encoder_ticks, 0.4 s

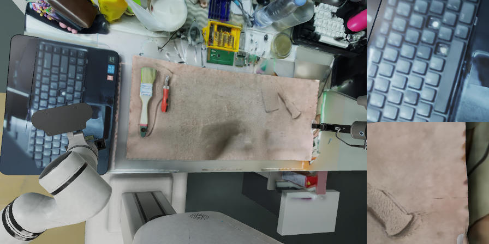R joints 30 73 -96 -18 -108 -78 139, 267 -537 19, 0 10 -99, -1 -99 -10, 9. L joints -10 -98 114 121 141 106 -240, 185 239 37, 0 0 -100, 25 -97 0, 36. Camera 288 210 712, -5 -32 -95, 7 -95 32
2388,2876,950,1843,824,1165,3628,9,1940,933,3347,3428,3657,3256,-683,36

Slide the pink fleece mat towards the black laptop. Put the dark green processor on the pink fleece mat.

2426,2882,948,1909,823,1174,3598,0,1940,933,3347,3428,3657,3256,-683,24
